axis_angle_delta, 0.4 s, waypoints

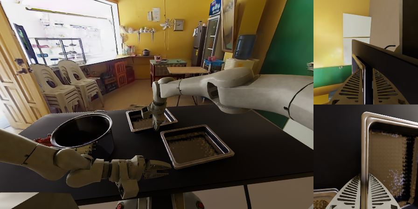R 433 29 43, 29 10 -95, 90 32 31, 20. L 123 -22 57, 25 -91 -34, -9 33 -94, 28. Base. Camera -245 25 570, 89 -1 -46, -1 -100 0

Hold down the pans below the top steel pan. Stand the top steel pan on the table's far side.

right position: 0.0 0.2 -1.0; rotation: 0.97 0.25 -0.01 0.2; gripper: 0.0
left position: 0.0 0.0 0.0; rotation: 0.05 0.39 0.92 0.1; gripper: 2.9
base: 0.0 0.0 0.0
